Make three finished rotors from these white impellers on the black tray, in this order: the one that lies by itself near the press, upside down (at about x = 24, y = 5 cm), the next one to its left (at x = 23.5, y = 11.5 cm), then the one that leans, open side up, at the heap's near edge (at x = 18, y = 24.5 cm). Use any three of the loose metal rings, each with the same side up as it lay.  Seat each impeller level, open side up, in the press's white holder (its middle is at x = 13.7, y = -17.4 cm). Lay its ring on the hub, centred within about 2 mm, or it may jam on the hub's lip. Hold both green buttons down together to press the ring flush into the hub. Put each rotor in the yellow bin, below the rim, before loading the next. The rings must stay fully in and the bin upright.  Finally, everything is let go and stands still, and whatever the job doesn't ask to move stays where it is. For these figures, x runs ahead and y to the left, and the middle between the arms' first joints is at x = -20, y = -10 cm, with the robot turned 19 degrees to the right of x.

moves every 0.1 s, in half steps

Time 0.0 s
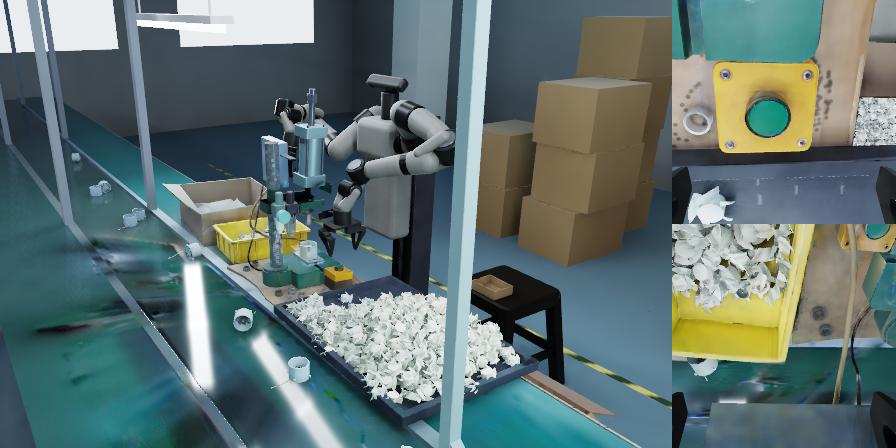C520 R457639741478596481558498419089e480610831 L507681668502600502583497555089e581593649

L516500477500500500495
L530502452500500500495
L527510427498498499492
L514518418497496501492
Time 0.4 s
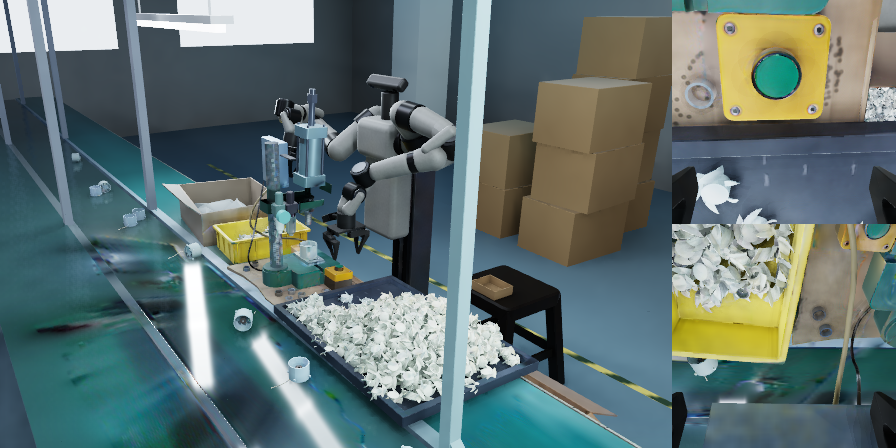C520 R457639741478596481558498419089e480610831 L510682659501600502584498554081e585590651

L506520430497498501492e504486505
L502522436500500500492e494492501
L489516437499500502492
L480510448498502503492
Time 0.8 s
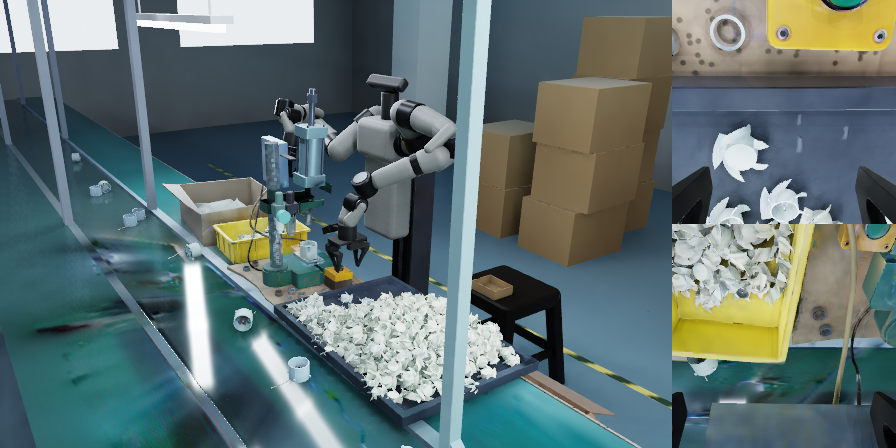C520 R457639741478596481558498419089e480610831 L510685645500600500583500555068e585589651

L490514464500502500492
L496516473501502498492
L493512474500500500492
L494508477499500502495
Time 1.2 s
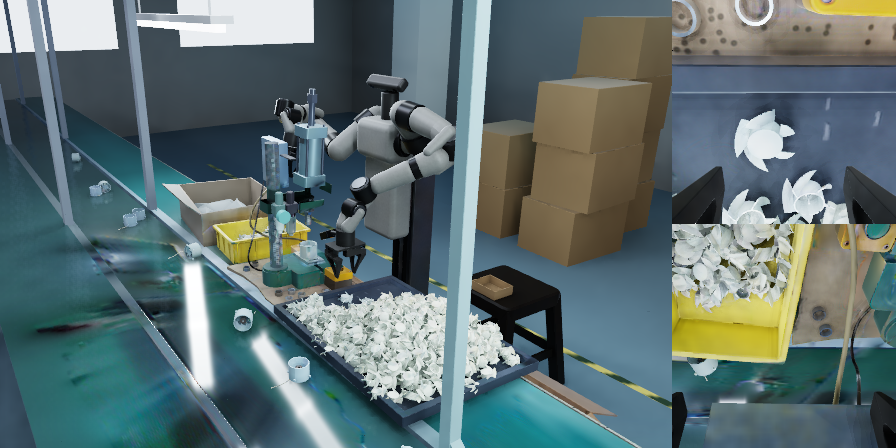C520 R457639741478596481558498419089e480610831 L509687640501600500583499555057e584591650

L498510482
L497508486
L496506488
L495504489
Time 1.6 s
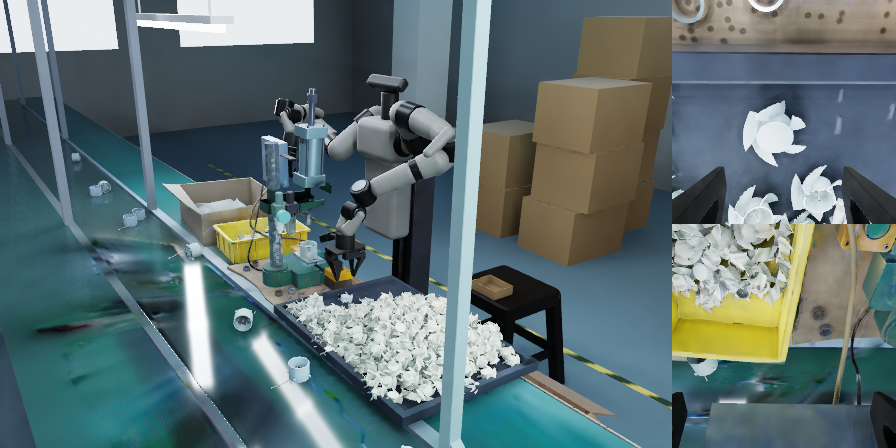C520 R457639741478596481558498419089e480610831 L509688637500600500583500555056e583591650

L498506489
L498506489
L498506489
L499502494
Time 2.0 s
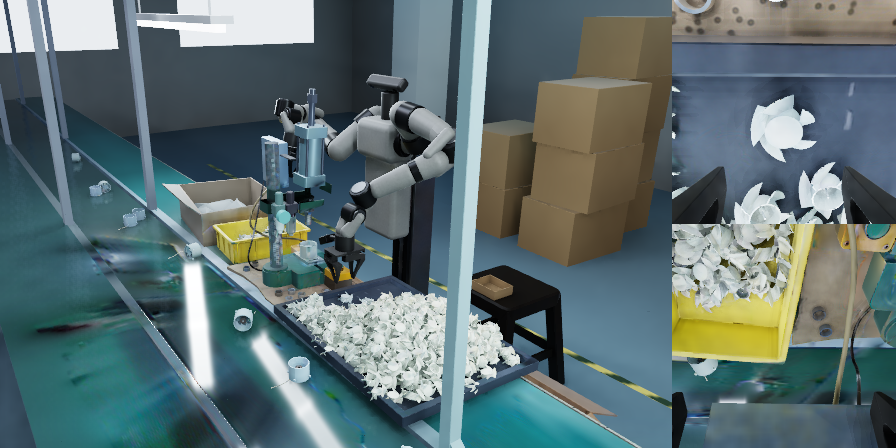C520 R457639741478596481558498419089e480610831 L508689635500600500583500555056e583592649

hold
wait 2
L501524498
L501542498500502500500
L503546502
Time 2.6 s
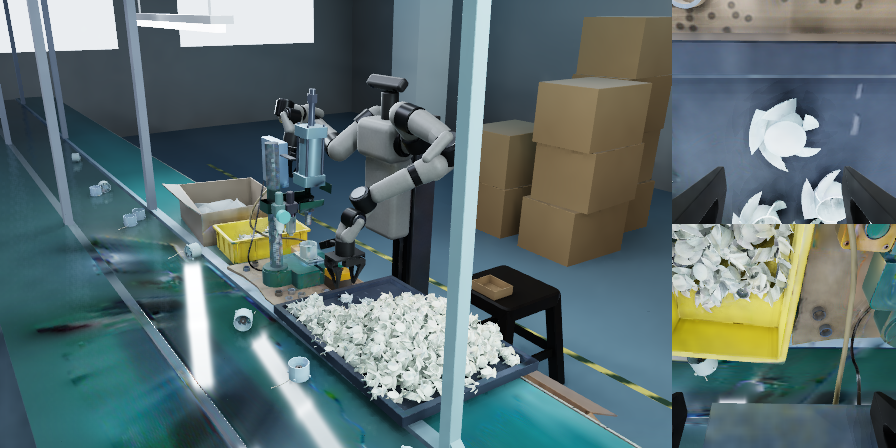C520 R457639741478596481558498419089e480610831 L509694635501600500584499555056e582595649

L501536503
L498528499
L498528499500502500500
L497522501
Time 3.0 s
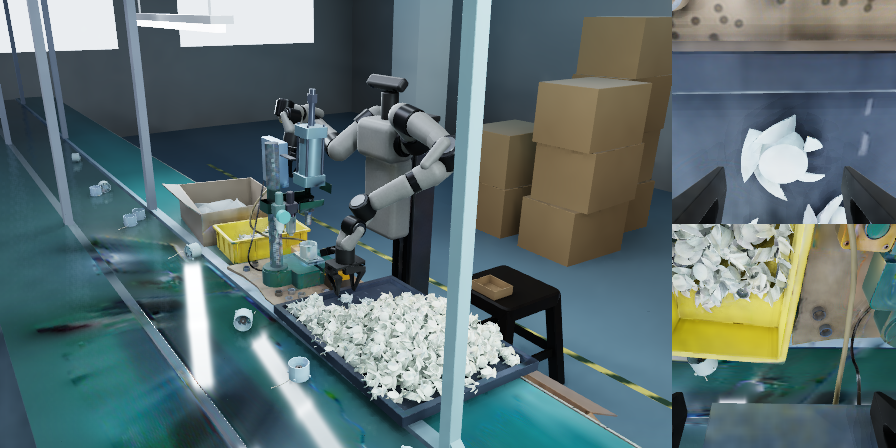C520 R457639741478596481558498419089e480610831 L509699635501600501584499554056e581598648

L497518501
L498512499
L498512499
L498512499
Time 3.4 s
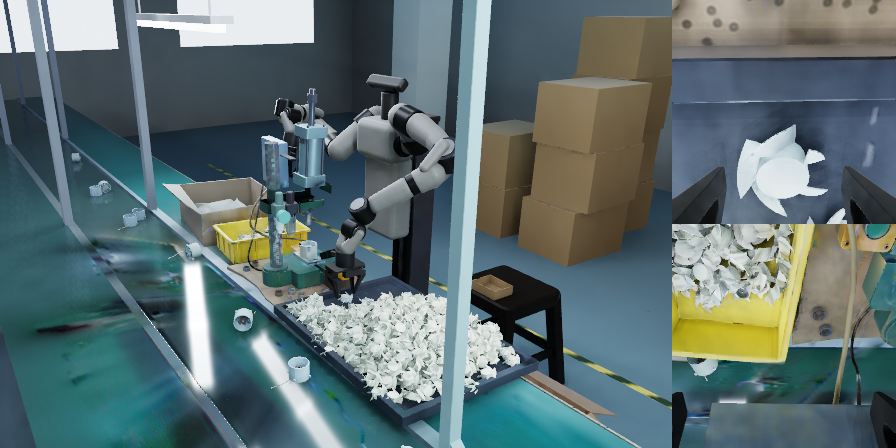C520 R457639741478596481558498419089e480610831 L509701635501600501584499554056e580599648

L498514499
L496512499
L496508499
L496502499
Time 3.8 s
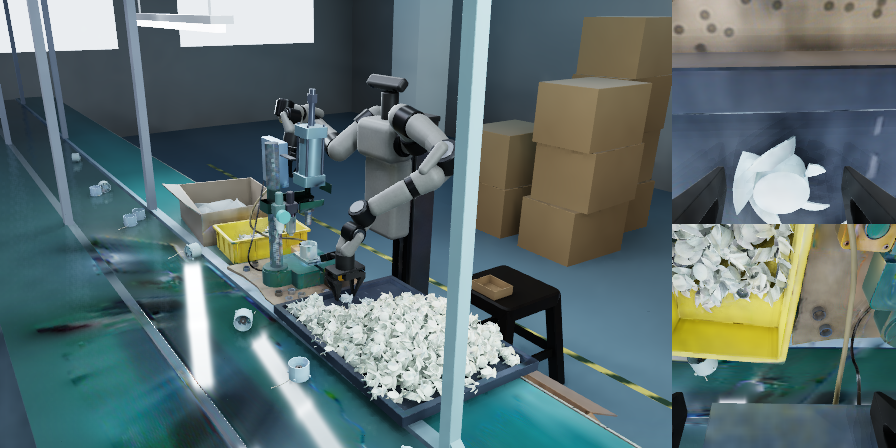C520 R457639741478596481558498419089e480610831 L509703635501600501584498554056e579600648

L498500496
L498500496
hold
hold
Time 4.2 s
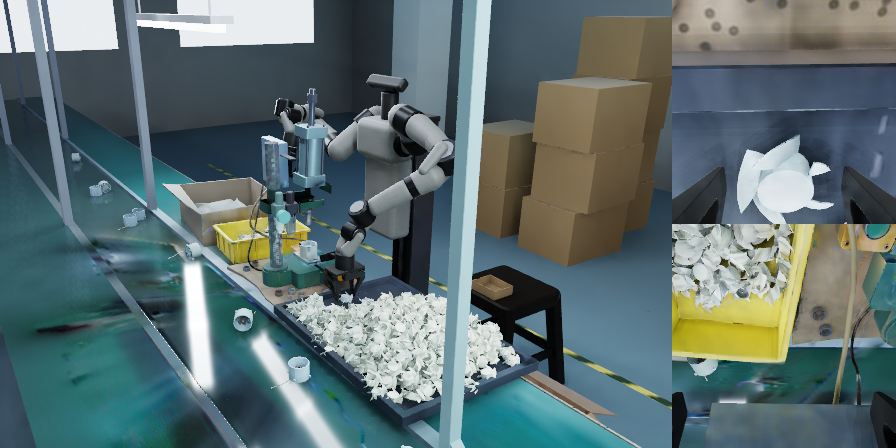C520 R457639741478596481558498419089e480609831 L509703635501600500584499554056e579601648

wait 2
R515474496509498494495 L500500500500500500495
R529448493517496490495 L500500500500500500495
R517456492513496495492 L500500500500500500492
R521460495514496493492 L500500500500500500492
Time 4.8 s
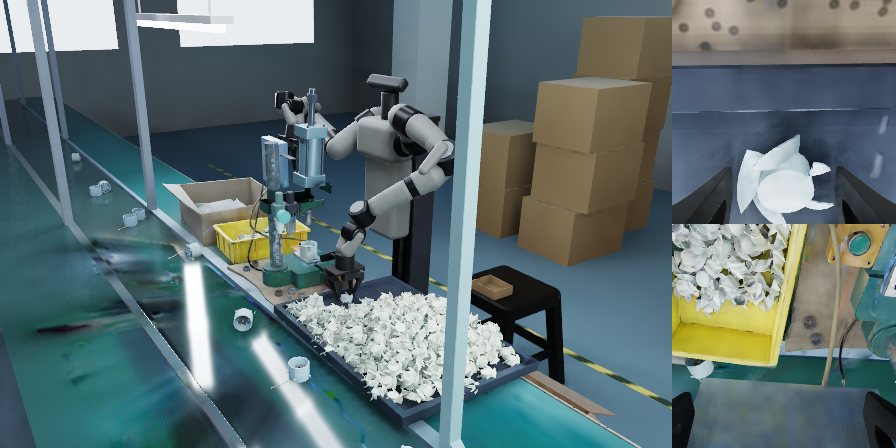C520 R462632740485598489561500420080e477600827 L509703635501600500584499554047e579601648

R532454495521496487492 L500500500500500500492
R541424489522494493492 L500500500500500500492
R537414488521492497492 L500500500500500500492
R534430492523494491492 L500500500500500500492
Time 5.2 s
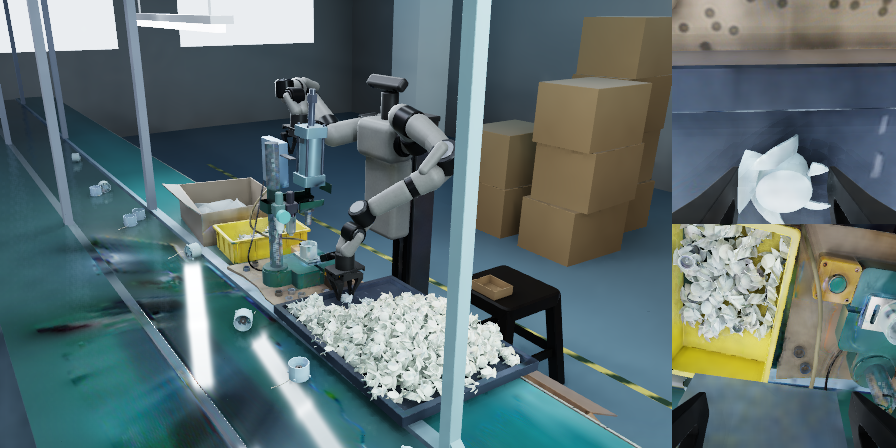C520 R470620738495600502564505423067e476578821 L509703635501600500584499554042e579601648

R531434494521494490492 L500500500500500500495
R534434503519494486492 L500500500500500500506
R535434512518496481495e578372451
R529444510513498485500e579392454
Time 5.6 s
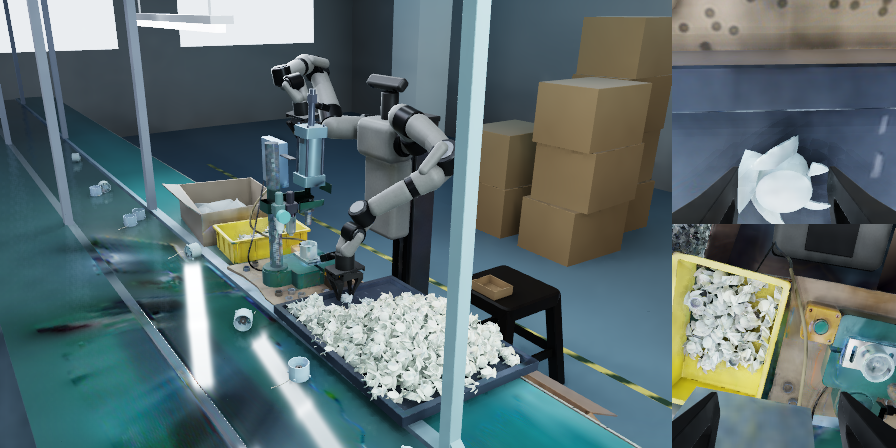C520 R477610739508599514567505426057e484557814 L509703635501600500584499554042e579601648

R513476528495504487500 L499470502
R501508549479508481500 L501440503502500501500
R502516537482504483500e505532554 L499446504
R500510532480502491500e532508538 L506446506513498509500
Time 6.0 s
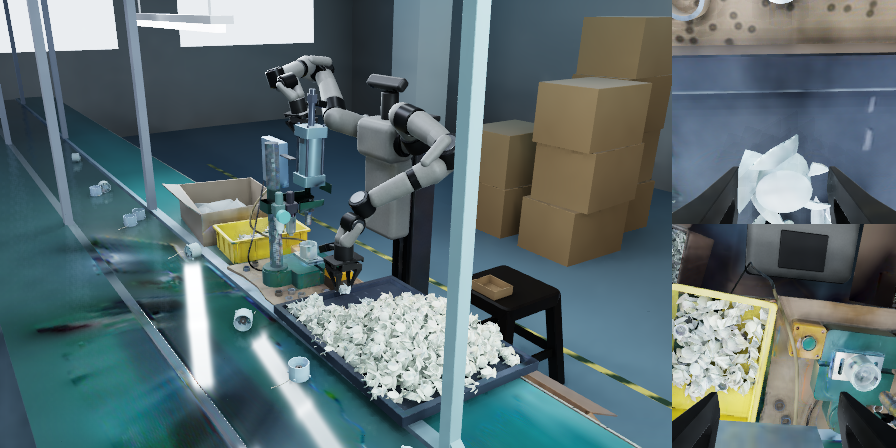C520 R477609747521598505563491423057e490558821 L507695635498600502585500553042e582596649

R494514544473508489500 L509440526528496516500
R493518536481506489500 L512454518518496512500
R494510534477506492500 L511454509517494514500
R489516545470510487500e547502524 L507444526527494518500
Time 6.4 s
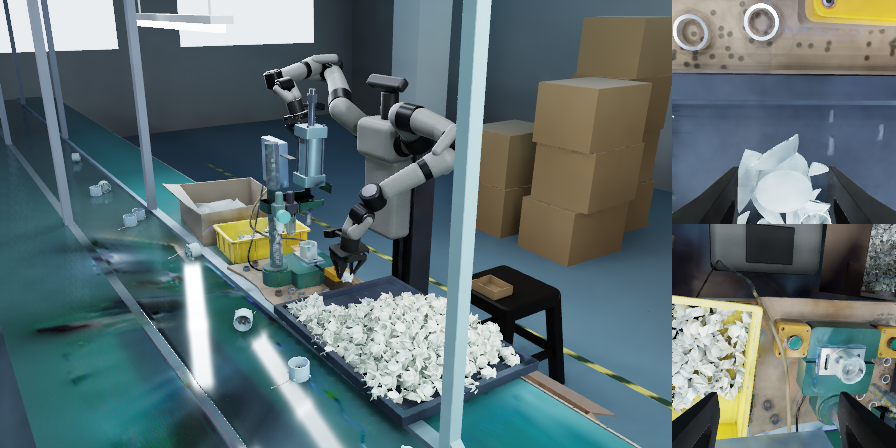C520 R477612753528596491559476423057e497557826 L509688639490598516583500555042e587590651

R489518541482508491500 L507456519520496513500
R495512521480508494500 L512462511517494514500
R498522521472510488500 L509458526527494521500
R507538504466514487500 L514456529532492524500
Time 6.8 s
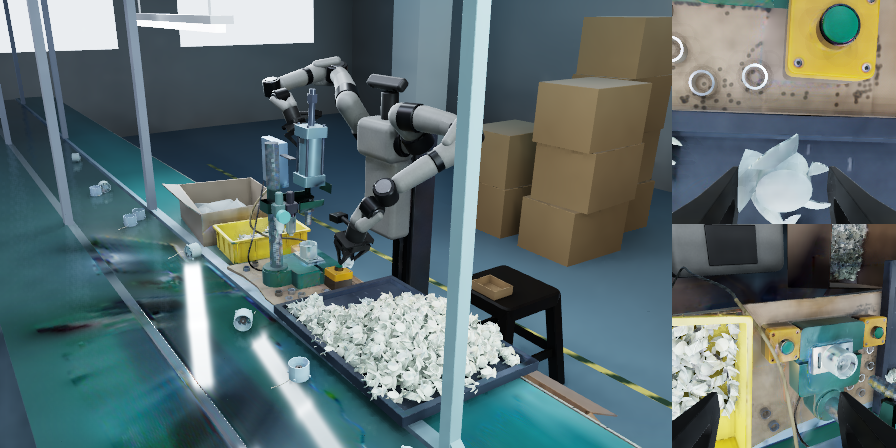C520 R475619762537589474547458422057e503561830 L509678644476591533582501557042e593584654

R517530471462514492500 L515464527529492525500
R524520444468510498500 L516480523525492520500
R524518436474510502500 L515488520522492517500
R532522435476510500500 L514492522520494516500
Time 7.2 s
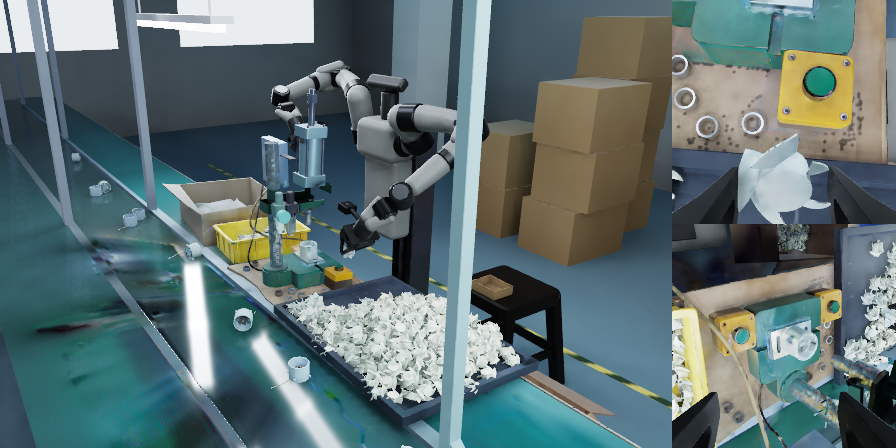C520 R480626752537579450537438430057e507565834 L510672650459578548579504561042e597581657

R536528440478510497500 L513492521520494516500
R531526439478512497500 L511492519520494513500
R532526437478512497500 L511492519520492513500
R521516461484506499500 L510496514513494509500
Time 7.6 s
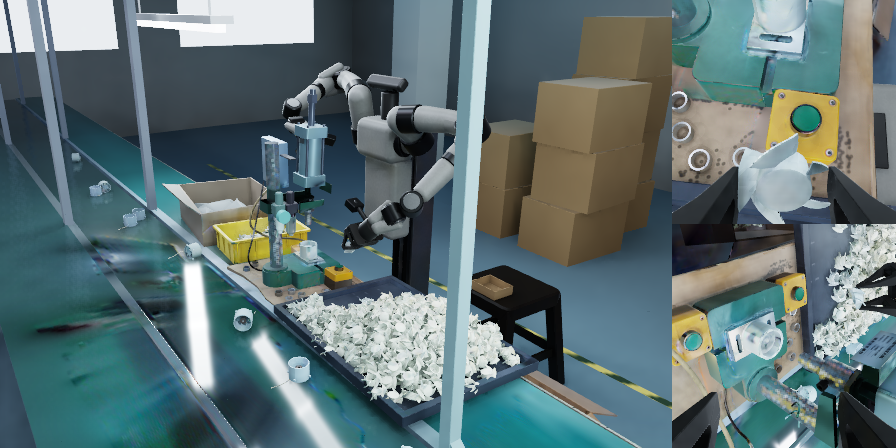C520 R486632741534570437530428437057e508567834 L512670654450566556577505563042e598581657

R520516460484506499500 L510496514513494509500
R526524447482510498500 L508492517517494514500
R541530436479510495500 L510492521520494516500
R528516459485506497500 L509498511513496509500
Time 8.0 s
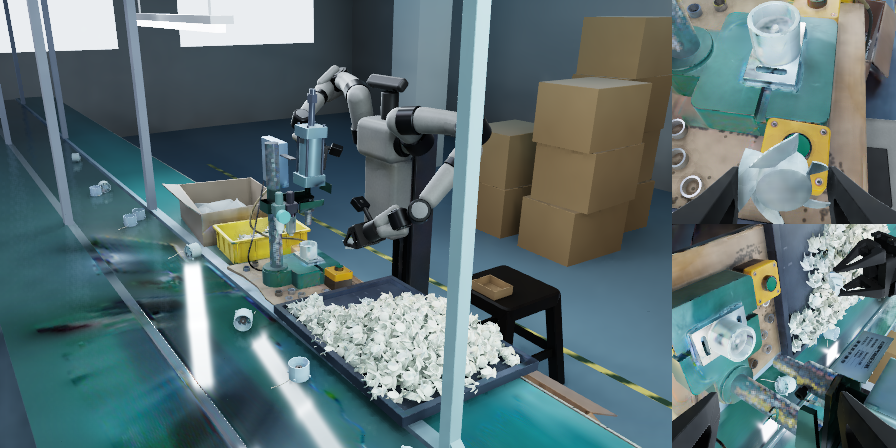C520 R491637731529561427525421444057e505569833 L512668657443555561575505566042e598583657

R525518459485506497500 L508496513513496509500
R527524449481508497500 L507490519517494514500
R541528436478508493500 L509494526522494515500
R526516457485504497500 L509500516514496507500
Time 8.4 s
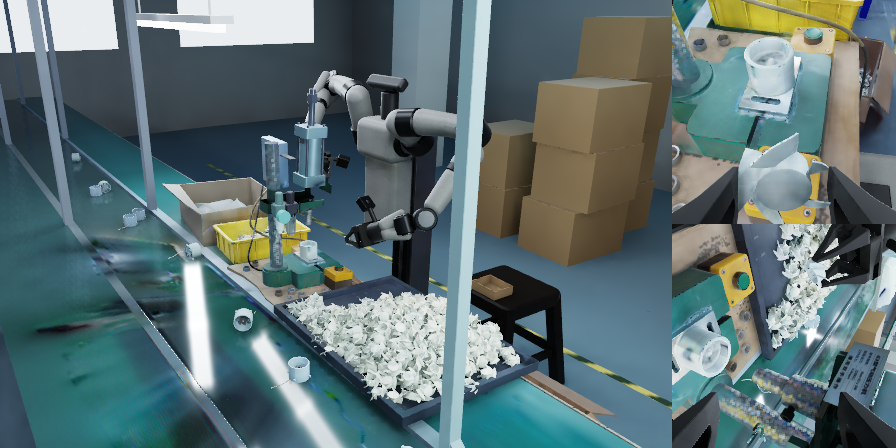C520 R496642721525552418520415452057e498573831 L513666660436543564573505568042e598584657

R526514457484504499500 L505496513513496509500
R526520447479510498500 L507490519517496514500
R542528437477510494500e414534445 L512492522520494516500
R530516460486504496500e441520455 L509498516515496510500
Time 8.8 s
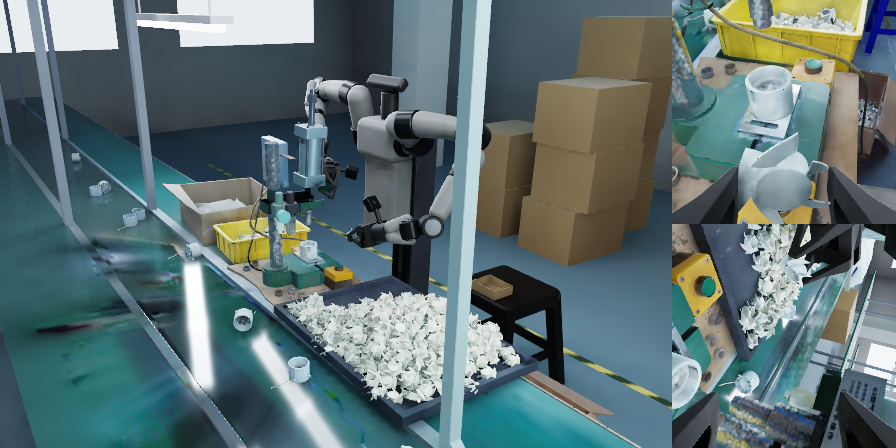C520 R501646712520541411515409462057e486579825 L515664663431530565570505571042e598587656

R523516458486502500500 L505496518515498510500
R518516445478508500500 L505490521519498515500
R539532439477508494500 L508492527522496515500
R535524463487504494500 L507500519514498507500
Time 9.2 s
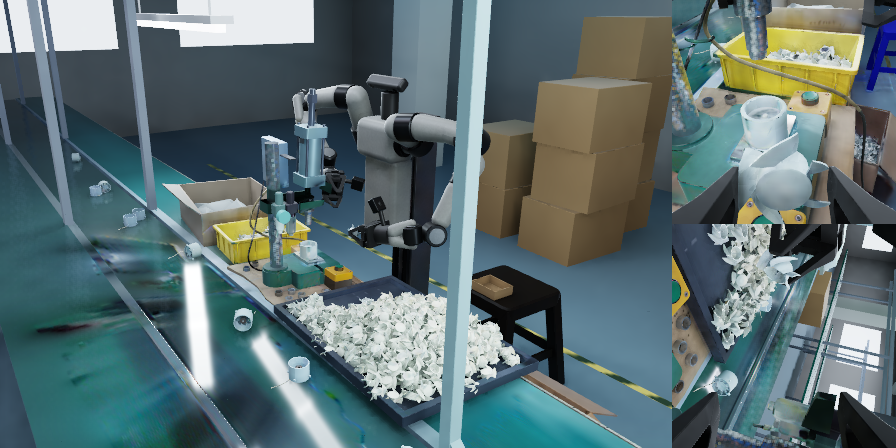C520 R505650702515529405513405473057e472590814 L516663666427516566568504573042e597590655

R531522461486504496500 L505496518515498510500
R525522452482508498500 L505490518517498514500
R535526449482508495500e468622447 L507494522518498512500
R530512455483506496500e487606465 L507498519515498510500
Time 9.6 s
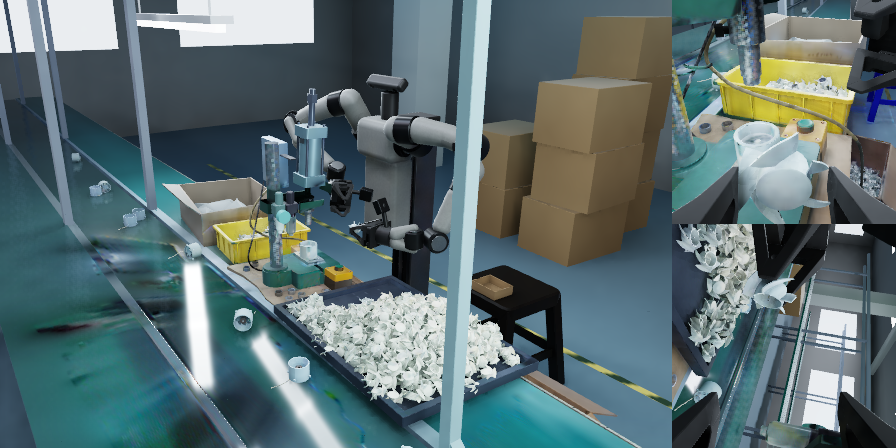C520 R509653694511519402511402482057e466606805 L516661668425505566566503575042e597593654

R521518466489506495500 L504496515513498509500
R515520474492506497500 L503498514510498507500
R512508475491504499500 L504498512508498506500
R513506480491502499500e508550491 L503498509507500504500
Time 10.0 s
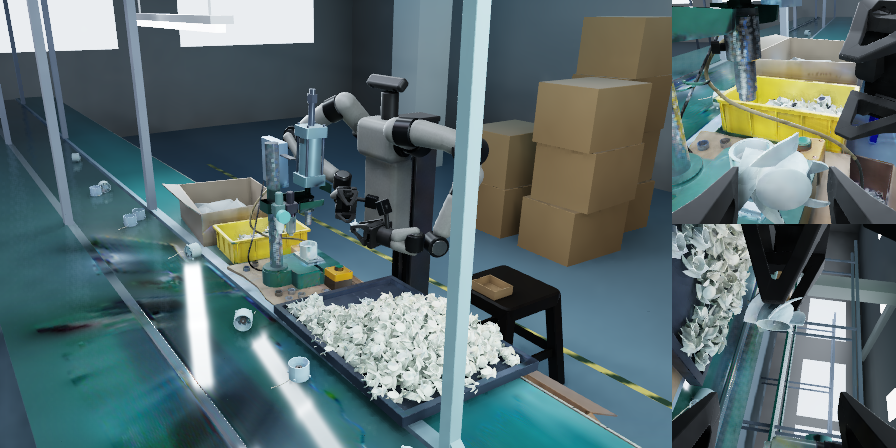C520 R512656689507513401508401488057e465619799 L517660671424496565565503576042e596596653

R507506483493504500500e510546499 L502498508508500503500
R505510489 L502498508506500502500
R504508491498502499500 L503498507505500503500
R501504488 L502498508505500503500
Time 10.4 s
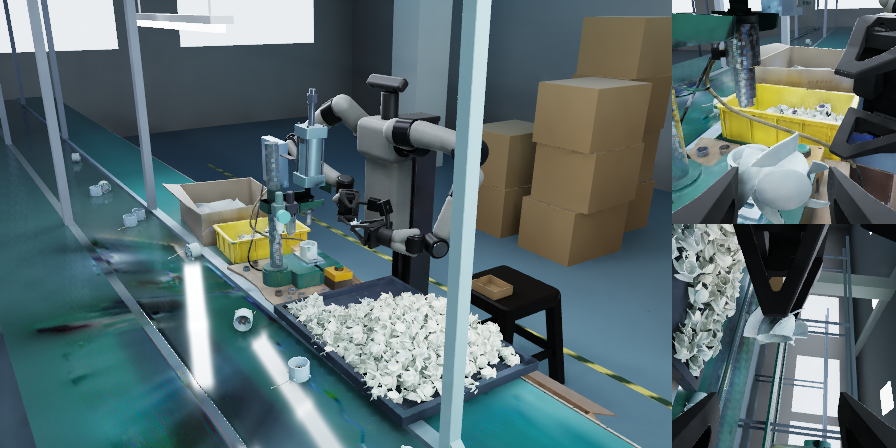C520 R514657686506509401508401491057e467626798 L517659671424492565565502576042e596598653

R501504488496504499500e510530499 L502498508505500503500
R504504491e512534503 L501498506
R504506493 L501498506504500501500
R502506497 L501500506
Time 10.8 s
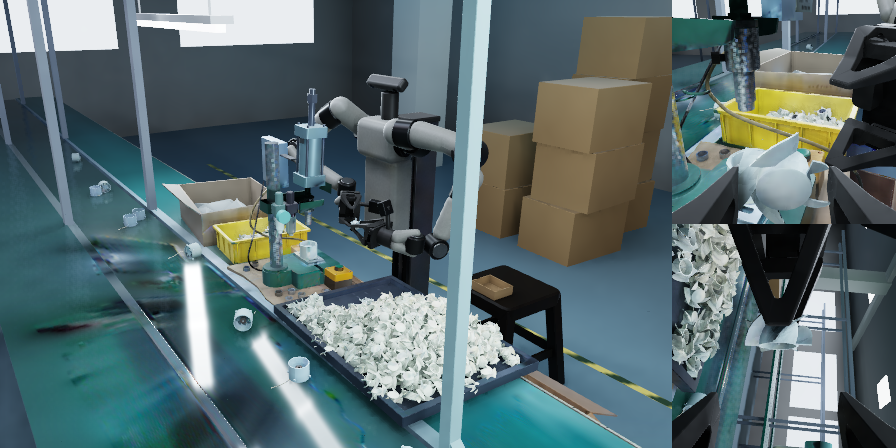C520 R514658685504507400507400493057e468630798 L517659672424491564564502577042e596598653

R498500496 L501500506
L501500506
L501498506
hold
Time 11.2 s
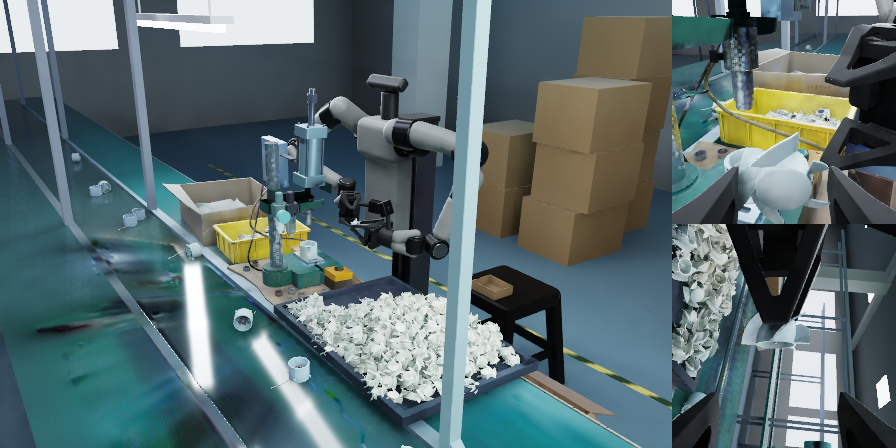C520 R514658684504507400507400493057e468631798 L517659672424491564564501577042e596598653

hold
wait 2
R497504486497508501500
R496506473496516499500
R498506463494522498500
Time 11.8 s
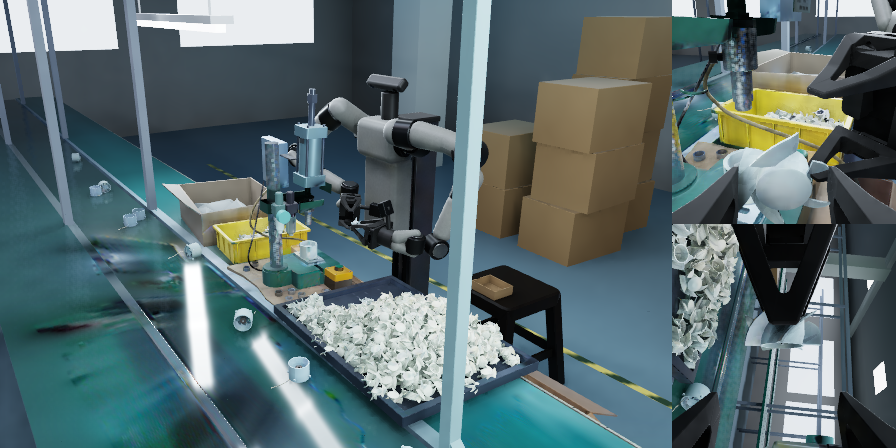C520 R513659681496506400507400494057e470635795 L517659672424490564564501576042e596598653

R502502465495520497500
R502500475497512498500e524546482
R503498481497508498500e521536490
R503502485498508499500
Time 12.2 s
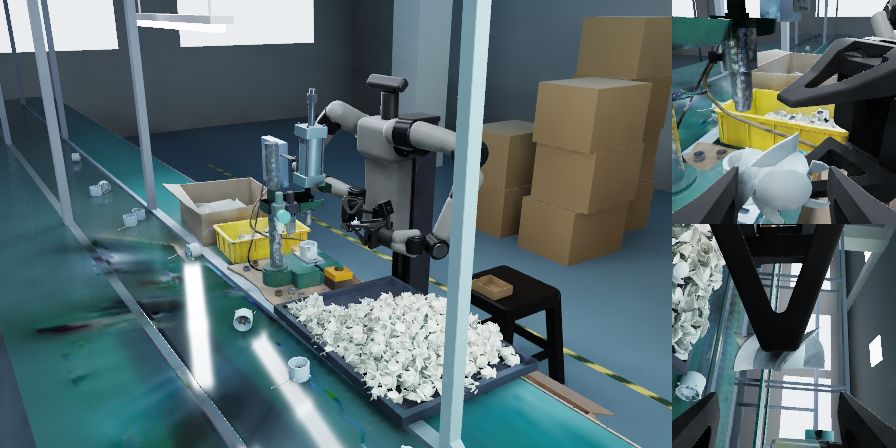C520 R513659676487503401506400496057e474644790 L517659672424490564564501576042e596598653

R507504486499508497500
R504498486498506499500
R503502492
R505502496
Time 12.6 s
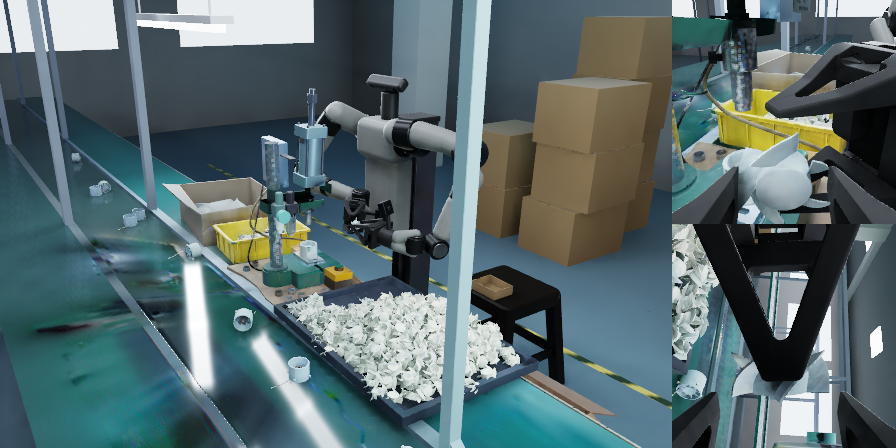C520 R514659673484503401506400496057e475647787 L517659672424490564564501576042e596598653

R506502494
R509500494
R509500494
R505502496
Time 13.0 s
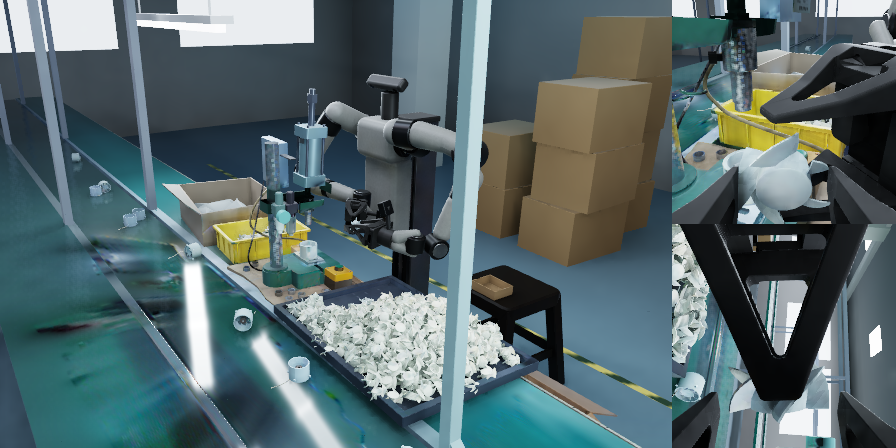C520 R515659672484503401506400496057e476648785 L517659672424490564564501576042e596598653

hold
hold
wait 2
R502500501500500500495
R502500501500500500495
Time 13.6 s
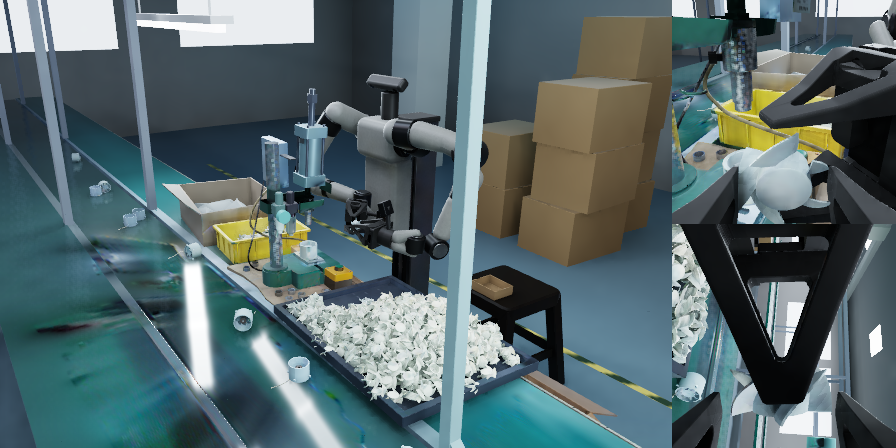C520 R515659672484503401506400496054e476648785 L517659672424490564564501576042e596598653

R500500500500500500492
R502500501501500498492
R502500501501500498492
R502500501500500500492
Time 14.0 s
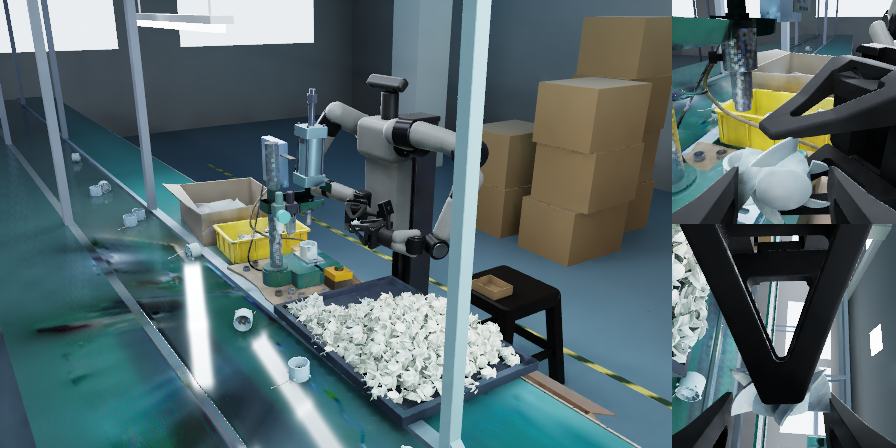C520 R515659672484503401506400496042e476648785 L517659672424490564564501576042e596598653

R502502501500500500492
R502500501500500500492
R500500500500500500495
R500500500500500500495
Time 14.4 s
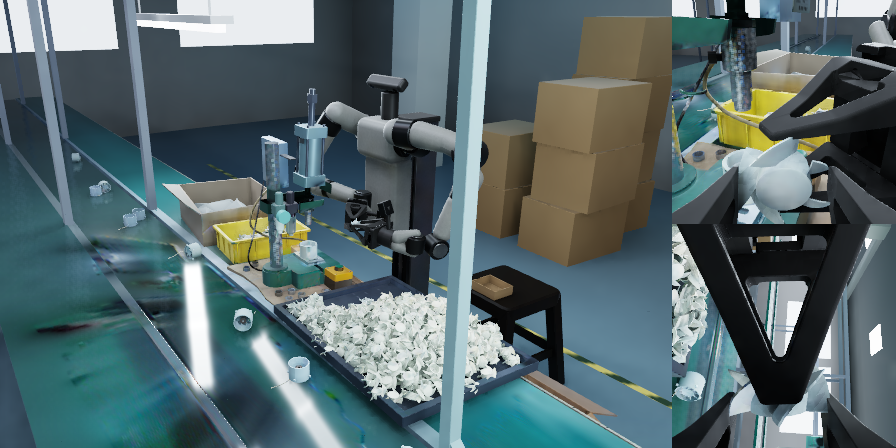C520 R515659672483503401506400496041e476648785 L517659672424490564564500576042e596598653

R500500500500500500506
hold
hold
hold
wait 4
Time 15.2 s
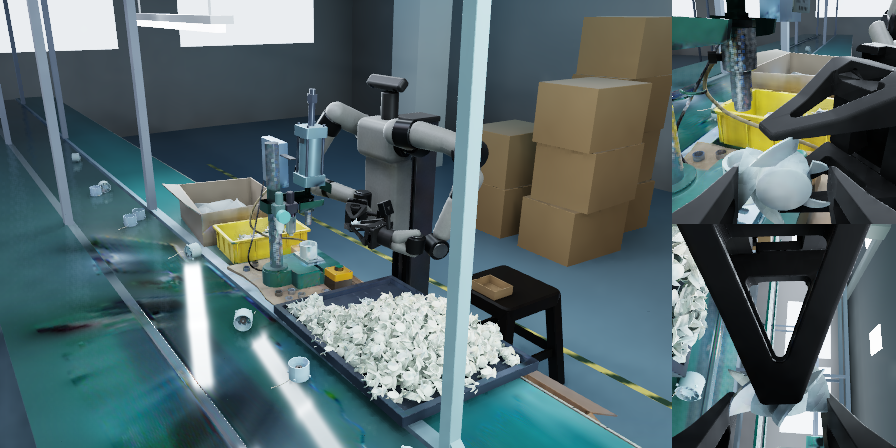C520 R515659672483503401506400496041e476648785 L517659672424490564564500576042e596598653

L500500500500500500514
L500500500500500500512
L500500500500500500509
hold
